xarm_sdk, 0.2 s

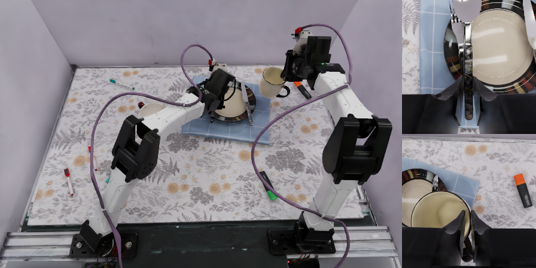R 541 -305 181, 79 12 -59, 10 -99 -7, 8. L 492 -51 91, 76 -11 -65, -14 -99 0, 14. Camera -101 15 831, 52 -2 -86, -2 -100 1
right.set_servo_cartesian([540.9, -304.9, 181.3, -173.0, -53.2, 0.1])
right.set_gripper_position(73)
left.set_servo_cartesian([492.2, -50.5, 90.8, 179.9, -49.8, -8.0])
left.set_gripper_position(126)

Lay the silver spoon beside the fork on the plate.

right.set_servo_cartesian([540.9, -304.9, 181.3, -173.0, -53.2, 0.0])
right.set_gripper_position(0)
left.set_servo_cartesian([490.9, -59.8, 100.4, 180.5, -50.2, -7.1])
left.set_gripper_position(0)
